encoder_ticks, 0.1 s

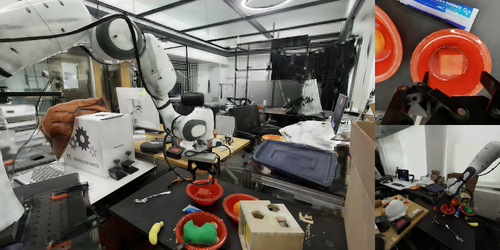R joints 2 61 0 -89 -1 150 -30, 669 21 96, 0 0 -100, -51 86 0, 88. Camera 164 -550 536, 58 79 -22, 80 -59 -2
2067,2738,2046,1040,2041,3754,1710,88

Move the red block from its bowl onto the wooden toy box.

2067,2761,2046,1067,2041,3749,1706,71
